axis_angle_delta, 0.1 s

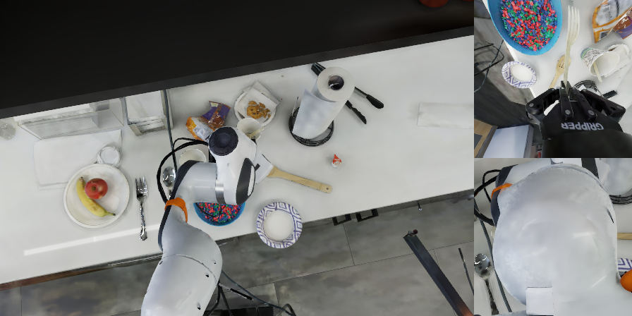R 596 -238 182, 7 -27 -96, 99 -6 9, 9. Camera 322 -159 1265, 27 -2 -96, -8 -100 0

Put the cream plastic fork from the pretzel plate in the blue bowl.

position: -3.9 2.4 -1.7; rotation: 0.18 0.63 0.75 0.7; gripper: 0.0
